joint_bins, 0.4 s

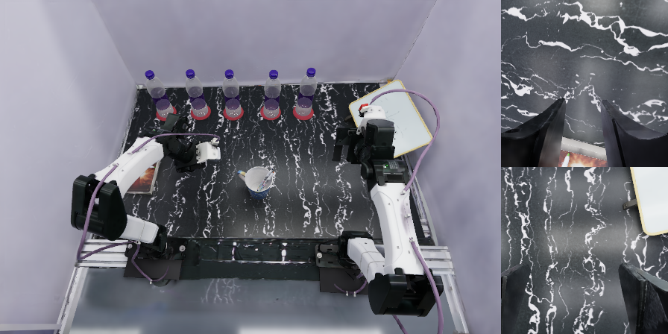R joints 1 51 53 -38 0 2, 276 -296 227, 81 2 -59, 2 -100 0, 90. L joints -14 80 56 -48 16 66, 271 216 102, 24 -36 -90, -97 -14 -20, 35. Camera -214 -38 958, 49 5 -87, 6 -100 -3

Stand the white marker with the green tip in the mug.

128 128 128 128 128 128 255 154 144 143 106 105 169 120
